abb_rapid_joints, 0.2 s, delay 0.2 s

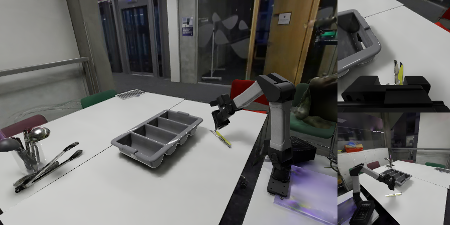R joints -30 102 56 0 5 3, 368 -221 73, 57 -41 -71, -57 -82 1, 19. Camera 14 753 646, 55 -73 -41, -81 -58 -5
MoveAbsJ [-29.5,101.8,56.5,0.0,4.5,3.4], vmax, fine, tool0;
g_MoveTo 19.0;

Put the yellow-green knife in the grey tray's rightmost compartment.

MoveAbsJ [-32.0,99.7,49.1,8.4,6.0,5.4], vmax, fine, tool0;
g_MoveTo 20.5;
